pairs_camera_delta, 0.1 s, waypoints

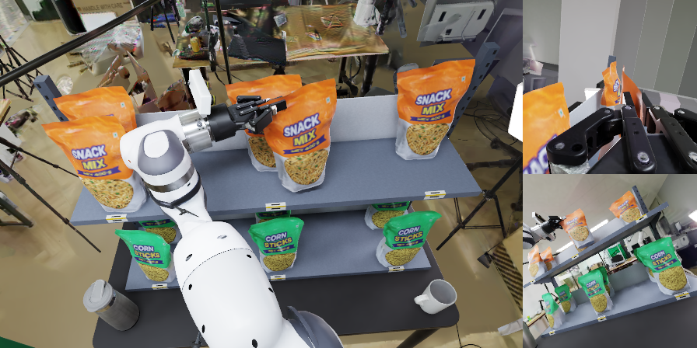R 41 -157 692, 93 -33 14, 33 63 -71, 13. Camera 1182, -5 -64 -77

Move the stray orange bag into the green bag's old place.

position x=+56 y=-1 z=-7 rotation rx=-0.7 ry=-2.6 rz=-2.8 grip=-13
